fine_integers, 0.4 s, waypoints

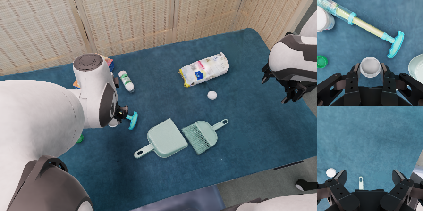R 356 -457 202, 0 0 -100, -98 -20 0, 85. L 477 97 103, 0 1 -100, -23 -97 -1, 37. Camera 95 51 840, 46 -16 -87, -33 -95 0
35591,-45739,20197,24297,-19909,-50,8492,47748,9716,10329,-31142,3665,36,3653

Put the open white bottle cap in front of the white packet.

35594,-45732,20197,24298,-19896,-65,8498,50235,-5286,10255,-31150,3660,70,1232
